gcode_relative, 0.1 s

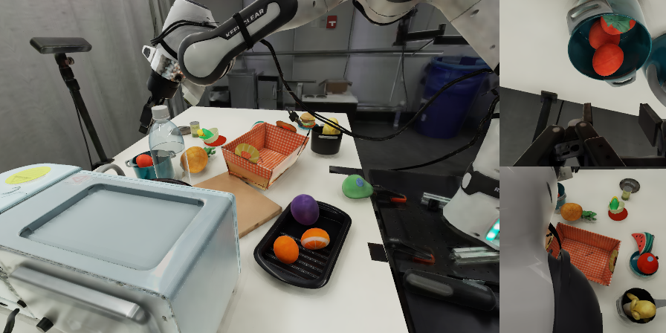R 869 -9 188, 53 8 -85, -27 96 -7, 50. Camera 412 573 434, 22 -84 -50, -97 -24 -3

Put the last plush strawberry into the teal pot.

M2
